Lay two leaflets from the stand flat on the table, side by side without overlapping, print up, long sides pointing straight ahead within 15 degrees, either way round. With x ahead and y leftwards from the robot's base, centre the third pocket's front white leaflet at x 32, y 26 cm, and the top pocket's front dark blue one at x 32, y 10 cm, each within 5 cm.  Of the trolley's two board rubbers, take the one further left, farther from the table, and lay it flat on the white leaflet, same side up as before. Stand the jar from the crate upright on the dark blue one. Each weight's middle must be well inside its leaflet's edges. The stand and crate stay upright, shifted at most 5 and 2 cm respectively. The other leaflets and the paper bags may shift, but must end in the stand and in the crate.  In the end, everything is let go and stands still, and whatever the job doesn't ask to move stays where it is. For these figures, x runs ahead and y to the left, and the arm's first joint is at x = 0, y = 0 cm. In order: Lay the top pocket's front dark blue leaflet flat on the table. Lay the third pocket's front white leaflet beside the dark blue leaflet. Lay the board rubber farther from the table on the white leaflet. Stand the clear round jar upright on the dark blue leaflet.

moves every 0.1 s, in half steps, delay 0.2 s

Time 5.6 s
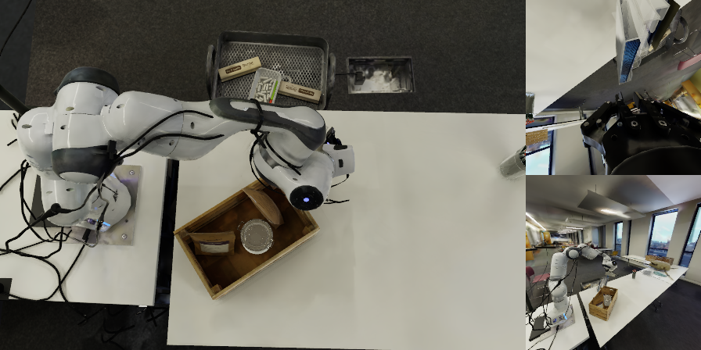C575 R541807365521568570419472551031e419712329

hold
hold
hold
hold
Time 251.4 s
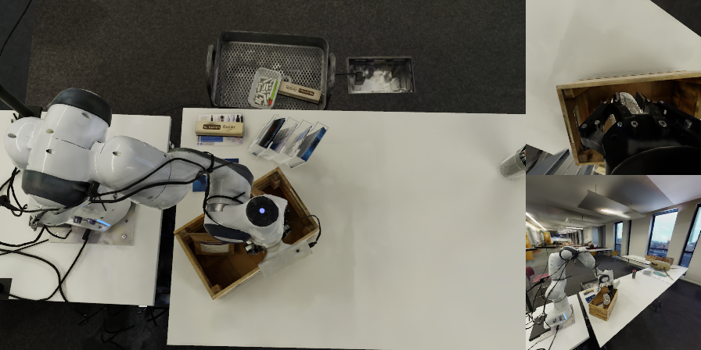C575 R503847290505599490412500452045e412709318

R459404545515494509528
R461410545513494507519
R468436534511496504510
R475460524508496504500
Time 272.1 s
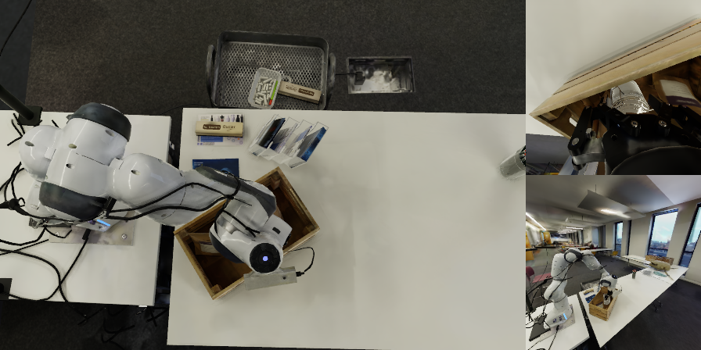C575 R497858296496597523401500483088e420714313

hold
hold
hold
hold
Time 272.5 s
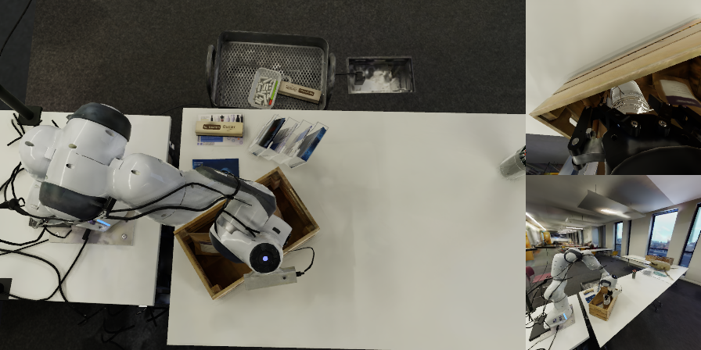C575 R497858296496597523401500483088e420714313

hold
hold
hold
hold
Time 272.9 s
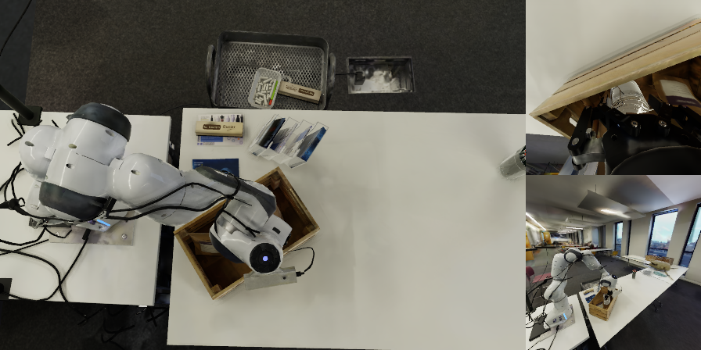C575 R497858296496597523401500483088e420714313

hold
hold
hold
hold
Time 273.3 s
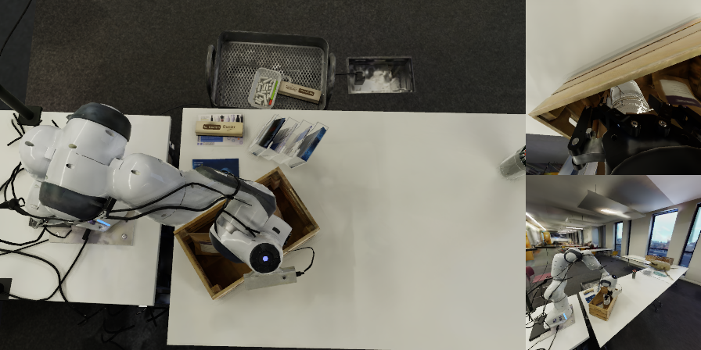C575 R497858296496597524402500483088e420714313

hold
hold
hold
hold
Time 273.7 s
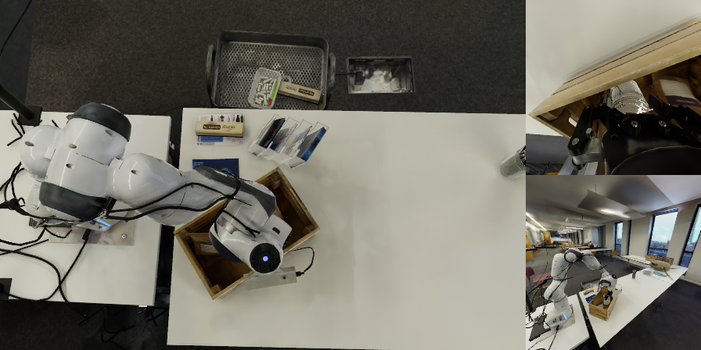C575 R497858296496597524402500483088e420714313

hold
hold
hold
hold
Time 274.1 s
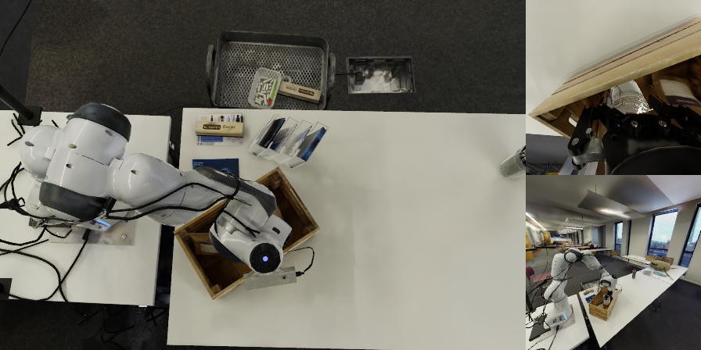C575 R497858296496597524402500483088e420714313

hold
hold
hold
hold
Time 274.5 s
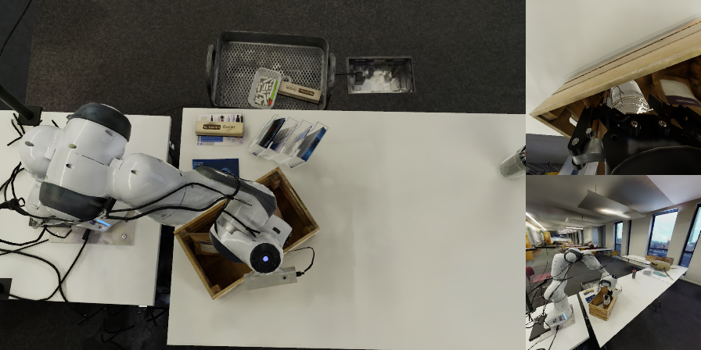C575 R497858296496597524402500483088e420714312

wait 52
R498508501506500501500
R497516502514500502500
R497516502514500502500
R501516504516500501500
R503516508519500498500
R505510509518498497500
R507506512514498495500
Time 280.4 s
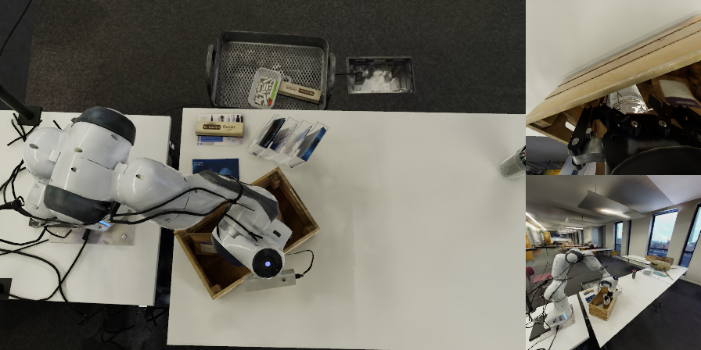C575 R495861296493596527401497483088e422715311

R508502517511498494500
R507500522509498495500
R505498524508498494500
R505498519508500494500
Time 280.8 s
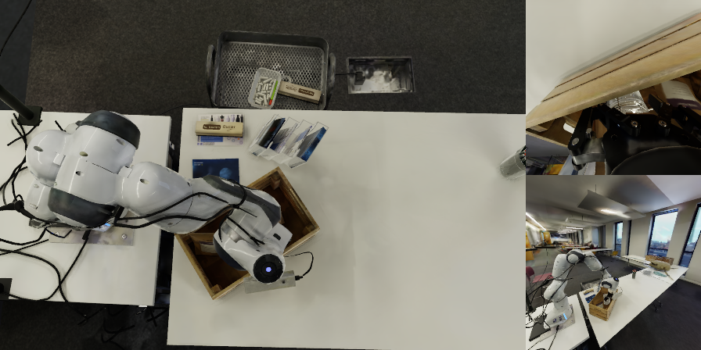C575 R495862297492595530402497483088e423716310

R504498515508500494500
R503498513506500495500
R501498512506500495500
R501498512506500495500
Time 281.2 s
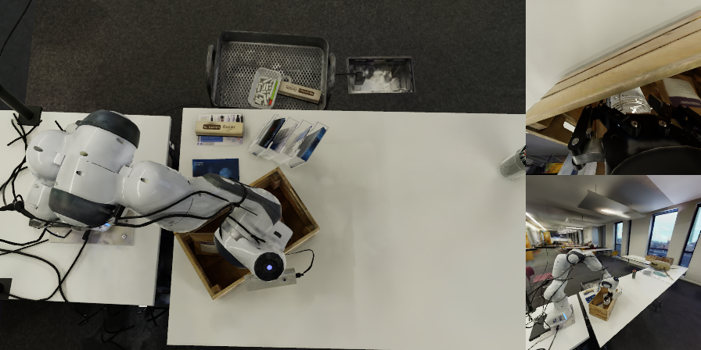C575 R496862298492595531402497483088e423716310

R503498510506500495500
R500498507506500495500
R498500504
R498500504
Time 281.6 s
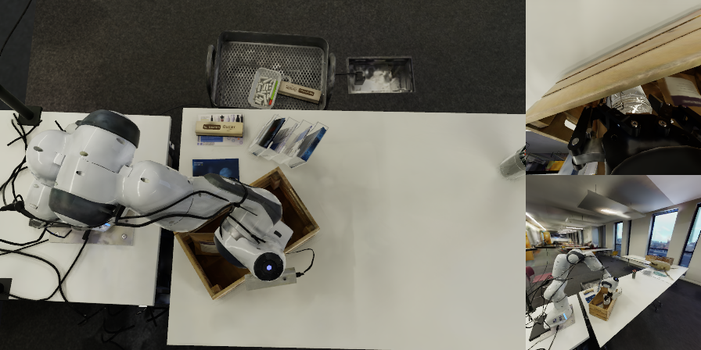C575 R496862299493594532402498483088e423716310

hold
hold
hold
hold
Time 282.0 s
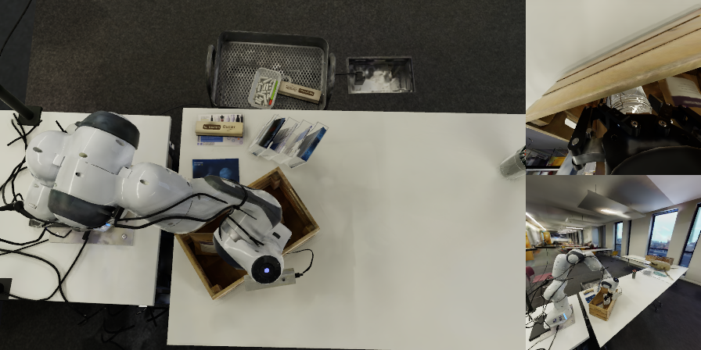C575 R496862299494594534402500483088e423716310

hold
hold
hold
hold
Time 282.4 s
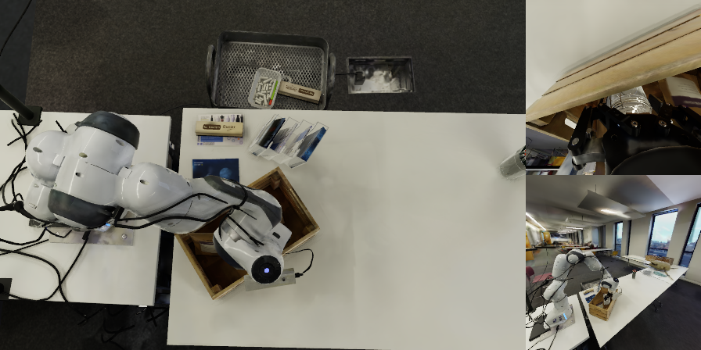C575 R496862299494594534402500483088e423716310

hold
hold
hold
hold
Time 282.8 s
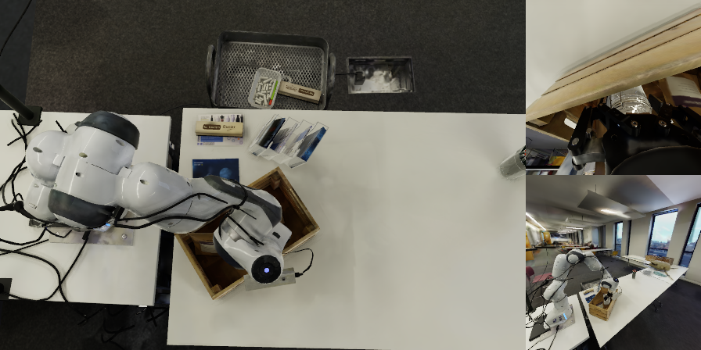C575 R496862300494594534402500483088e423716310

hold
hold
hold
hold
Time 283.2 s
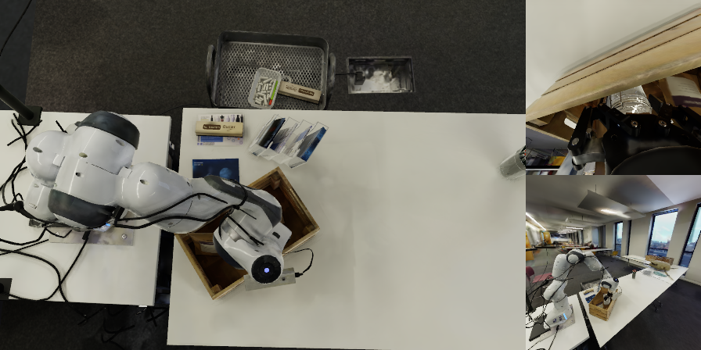C575 R496862300494594534402500483088e423716310

hold
hold
hold
hold
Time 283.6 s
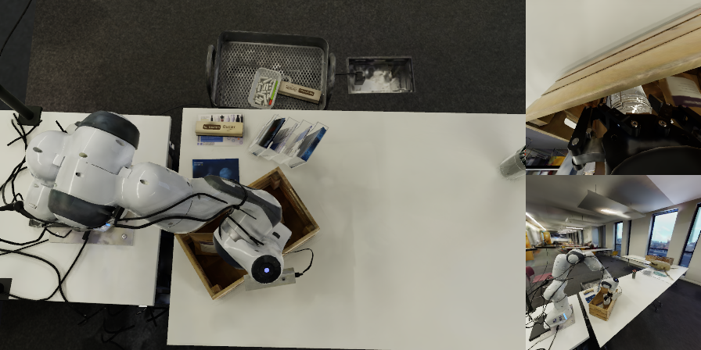C575 R496862300494594534402500483088e423716310

hold
hold
hold
hold
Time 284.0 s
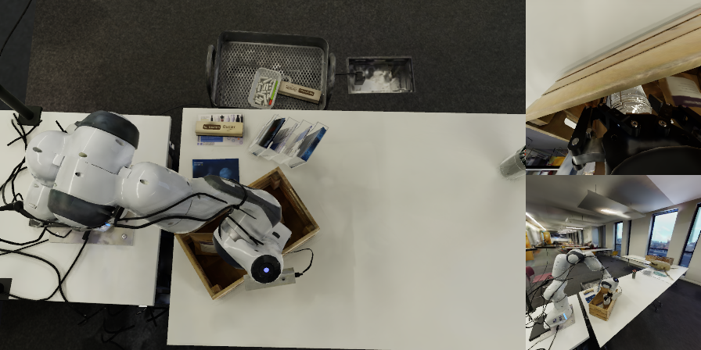C575 R496862300494594534402500483088e423716310

hold
hold
hold
hold
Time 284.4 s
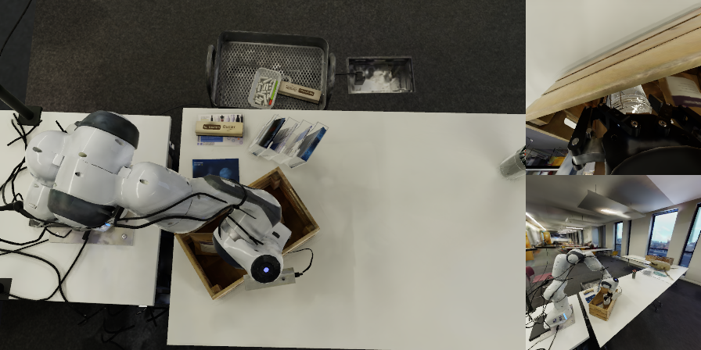C575 R496862300494594534402500483088e423716310

hold
hold
hold
hold
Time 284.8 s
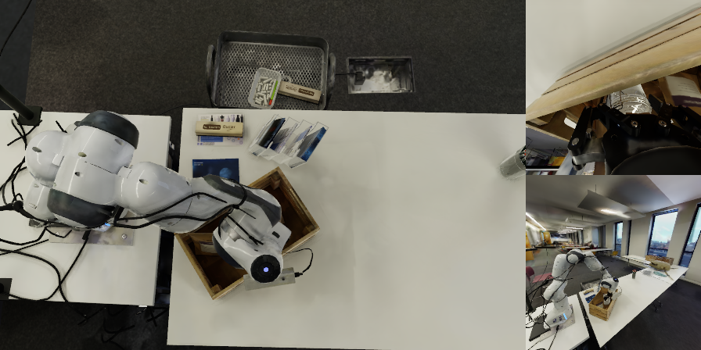C575 R496862300494594534402500483088e423716310

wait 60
R498500501
R498500504
R498500507
R498500507
R498500507
R498500507
R498500507
R498500507
R498500507
R496500505
R498500504
R497500502
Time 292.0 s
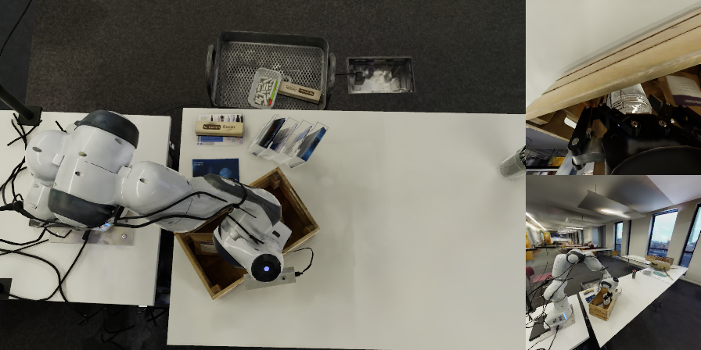C575 R496862300494594534402500483088e423716310

hold
hold
hold
hold
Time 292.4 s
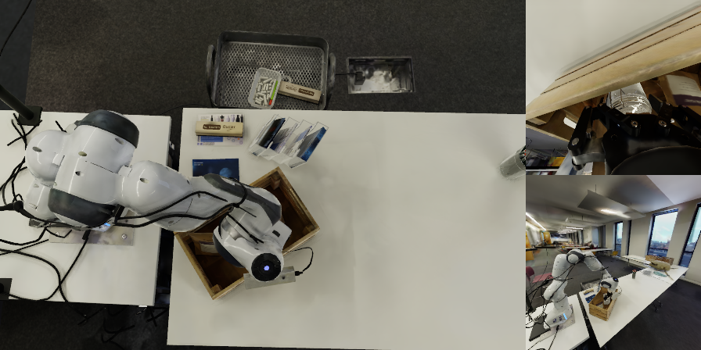C575 R496862301494594534402500483088e423716310

R502496496
R502496496
R502496496
R502496496
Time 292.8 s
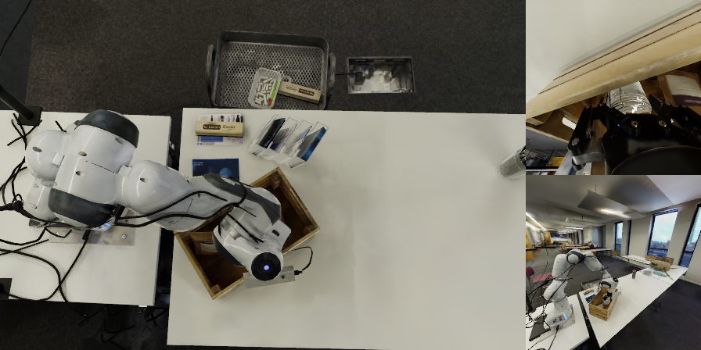C575 R495862301493594534402499483088e423716310

R502496496
R502496496
R502496496
R500498497
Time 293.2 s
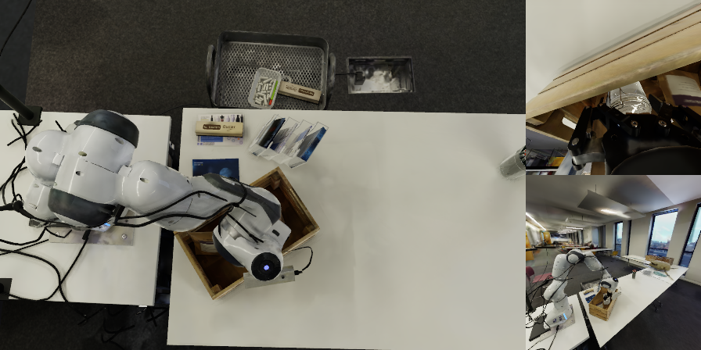C575 R495862301493594534402499483088e423716310

hold
hold
hold
hold
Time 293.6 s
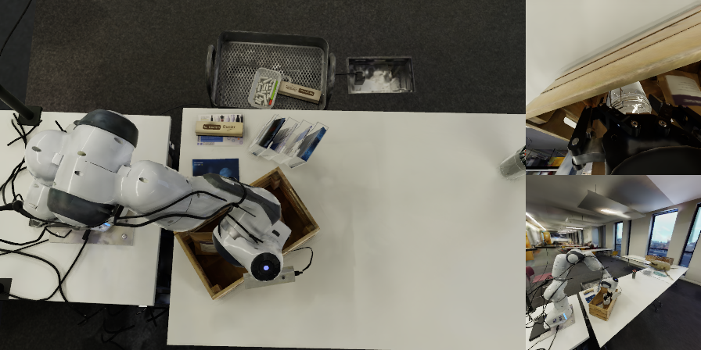C575 R496862300494594534401500483088e423716310

hold
hold
hold
hold
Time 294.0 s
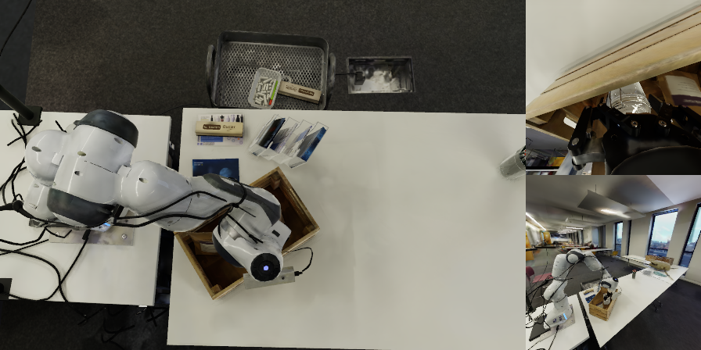C575 R496862300494594534401500483088e423716310

hold
hold
hold
hold
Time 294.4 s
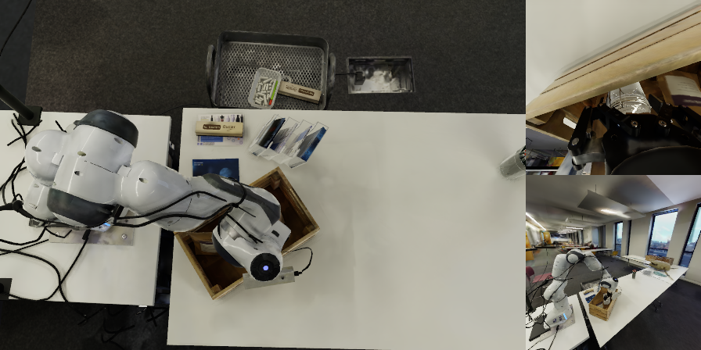C575 R495862300494594534401500483088e423716310

hold
hold
hold
hold
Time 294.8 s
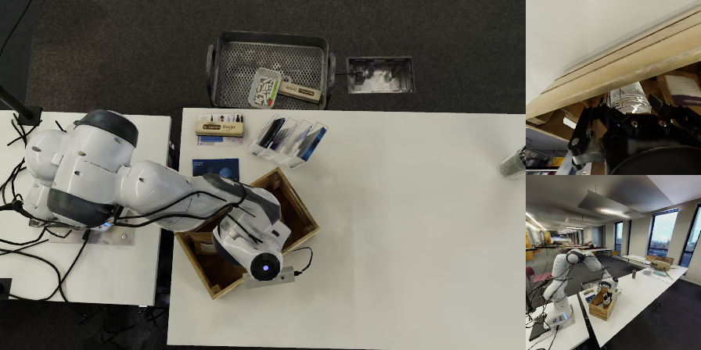C575 R495862300494594534401500483088e423716310

hold
hold
hold
hold
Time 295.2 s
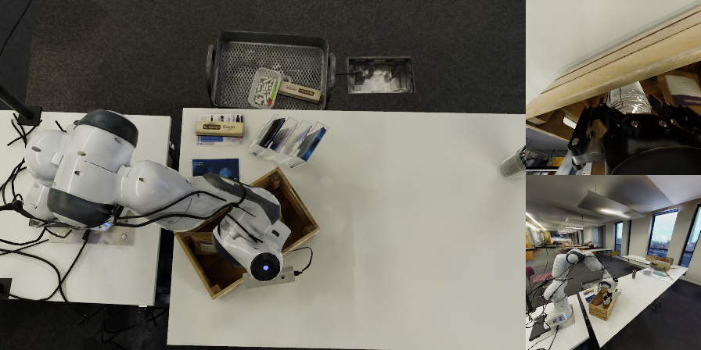C575 R495862301494594534401500483088e423716310

hold
hold
hold
hold
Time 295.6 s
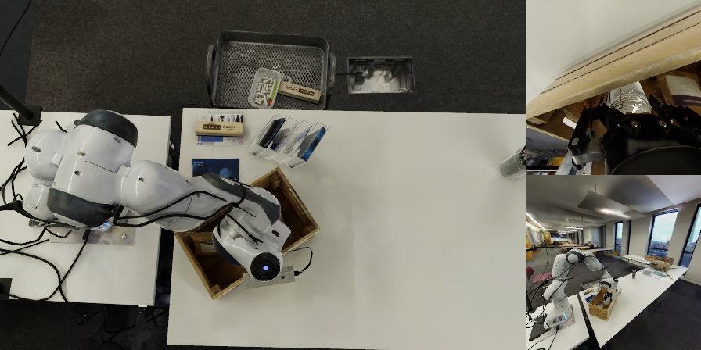C575 R495862301494594534401500483088e423716310

hold
hold
hold
hold
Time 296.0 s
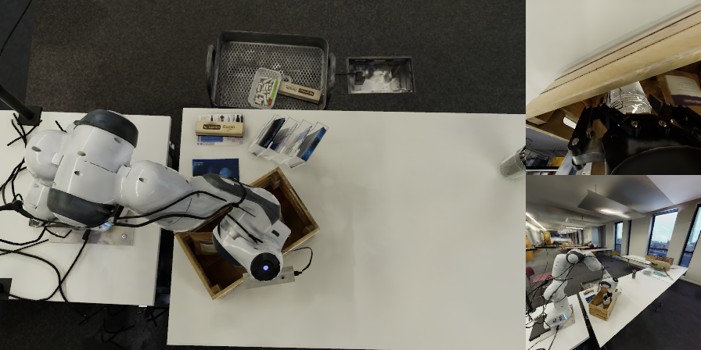C575 R495862301494594534401500483088e423716310

hold
hold
hold
hold
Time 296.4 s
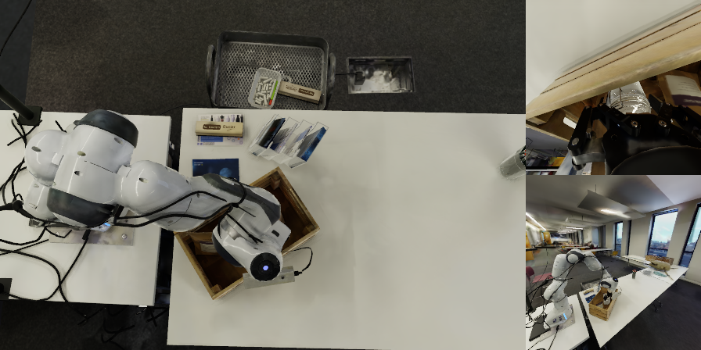C575 R495862301494594534401500483088e423716310

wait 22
R501502502508500501500
R501506502517500502500
R501508504521500504500
R501510504522498506500
R508512507518498507500
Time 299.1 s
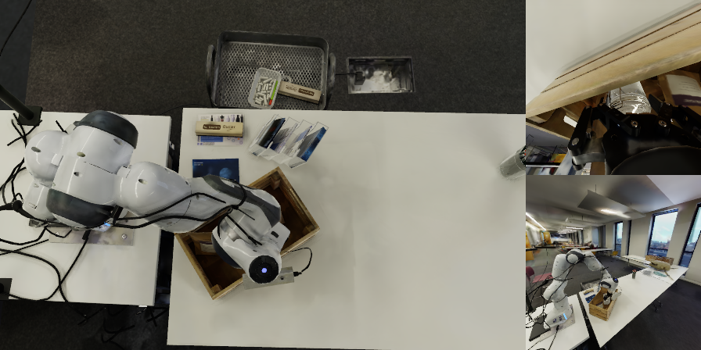C575 R495862301495593537401501483088e423716310

R509514511512498506500
R509514511509498505500
R510512510506498505500
R509510505506498505500
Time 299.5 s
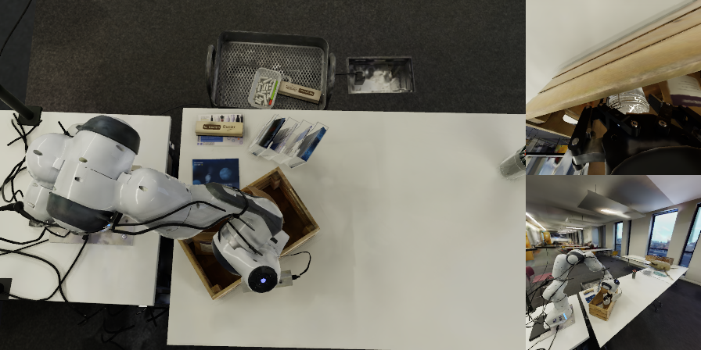C575 R494862301494591542401501484088e423717308

R508510504505498504500
R508510504505498504500
R508510504505498504500
R508510501505498504500
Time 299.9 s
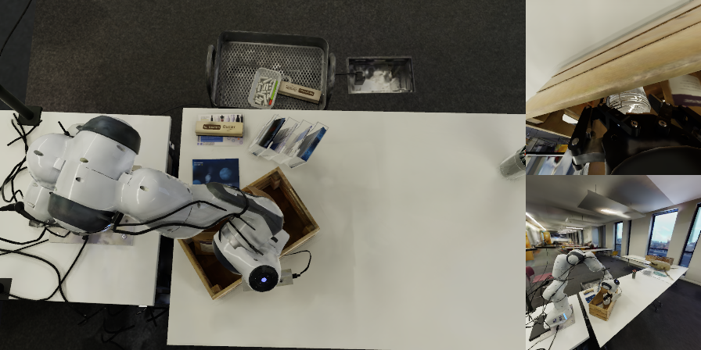C575 R495862302494590542401501483088e424717308

R507508500
R504506499
R503504498
hold
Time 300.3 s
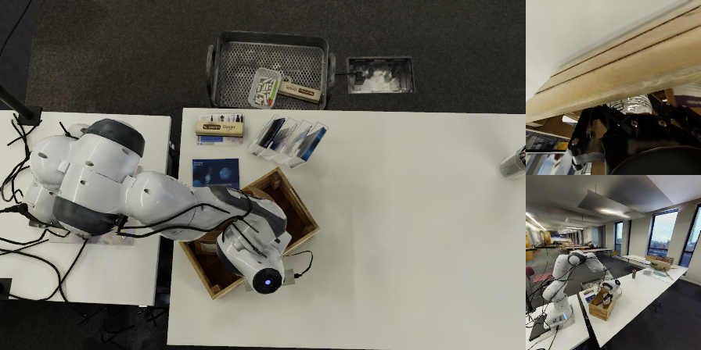C575 R495863303492589545402500482088e425718307

hold
hold
hold
hold
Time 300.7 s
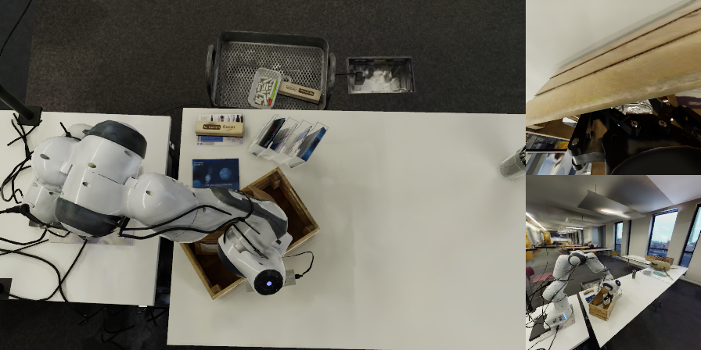C575 R496863302492589545402500482088e426719306

hold
hold
hold
hold
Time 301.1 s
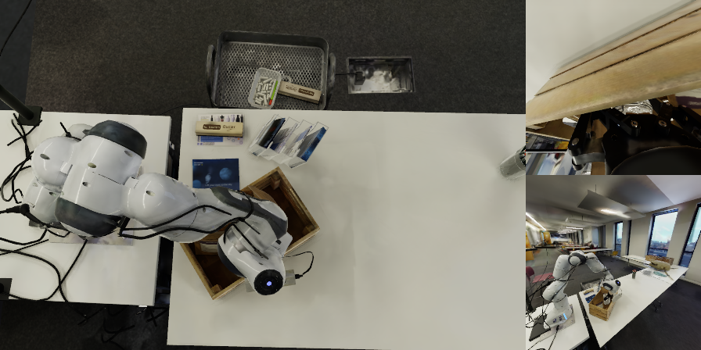C575 R496863302492589545402500482088e426719306

hold
hold
hold
hold
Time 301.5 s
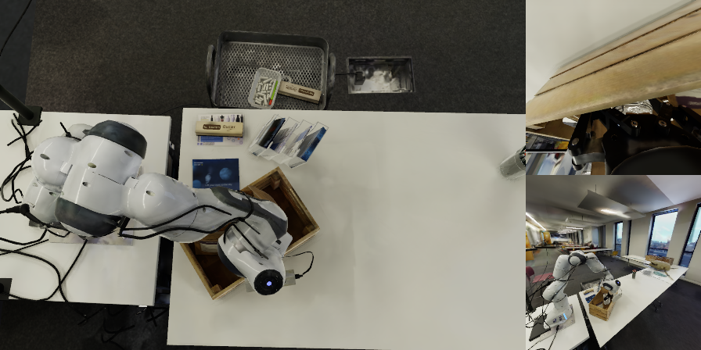C575 R496863302492589545402500482088e426719306

hold
hold
hold
hold
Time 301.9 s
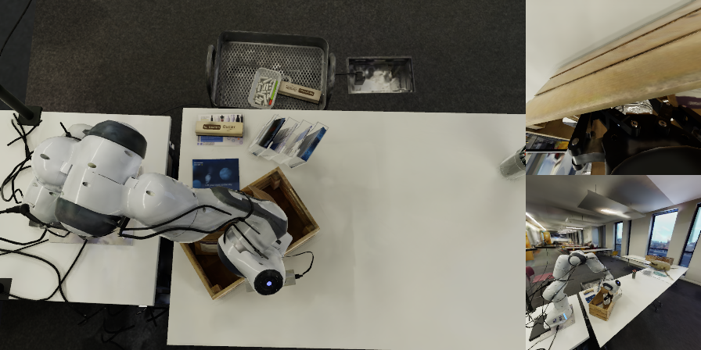C575 R496863302492589545402500482088e426719306

hold
hold
hold
hold
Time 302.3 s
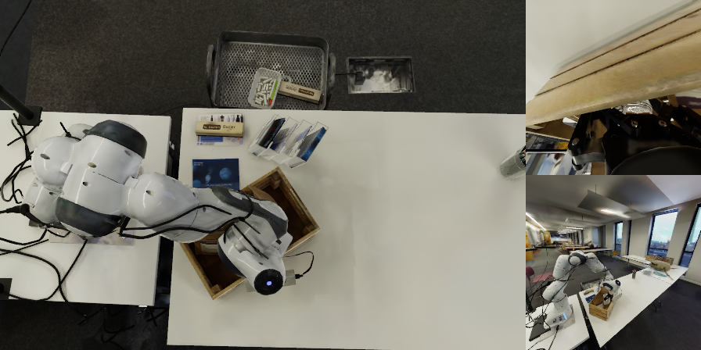C575 R496863302492589545402500482088e426719306

hold
hold
hold
hold
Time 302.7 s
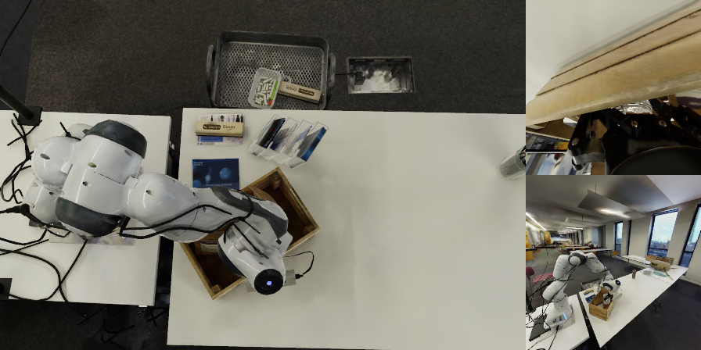C575 R496863302492589545402500482088e426719306

hold
hold
hold
hold
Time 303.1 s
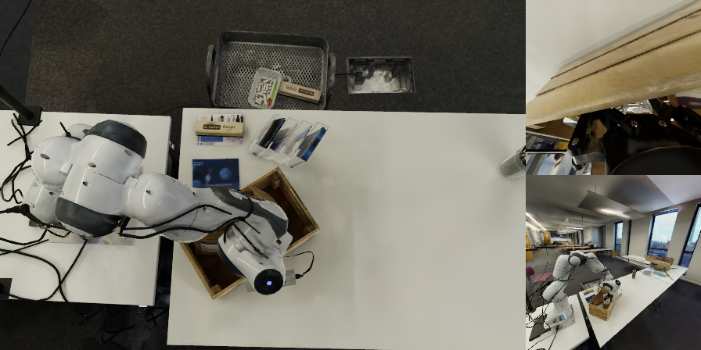C575 R496863302492589545402500482088e426719306

hold
hold
hold
hold
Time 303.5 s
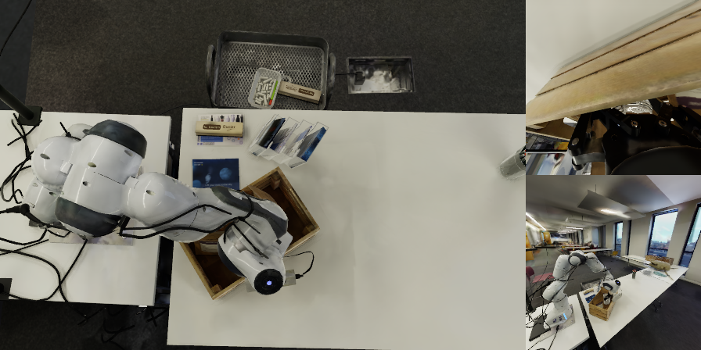C575 R496863302492589545402500482088e426719306

hold
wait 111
R500500500500500500485
R500500500500500500485
R500500500500500500488
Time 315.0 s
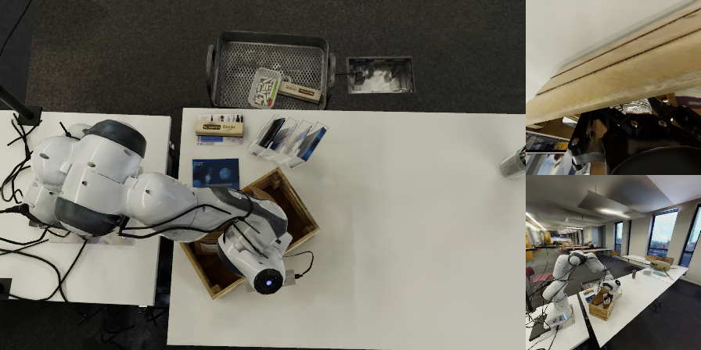C575 R495863302492589545402500482086e426719306

R500500500500500500487
R500500500500500500487
hold
hold
